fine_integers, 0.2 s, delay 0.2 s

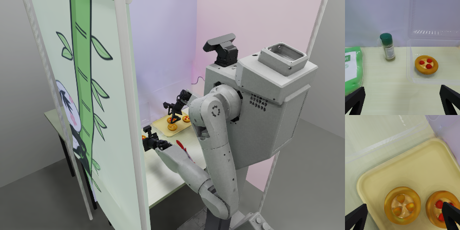R 572 -74 108, 31 37 -88, 86 -49 10, 89. L 455 241 150, 93 0 -36, -1 -100 -1, 89. Camera -568 875 1149, 63 -53 -56, -65 -76 0
57156,-7368,10772,-24858,-14861,-7052,8898,45453,24109,14970,-25809,243,-17787,8891

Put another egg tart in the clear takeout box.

57372,-19398,9379,-26779,-11824,-7266,8996,45453,24109,14970,-25809,243,-17787,8891
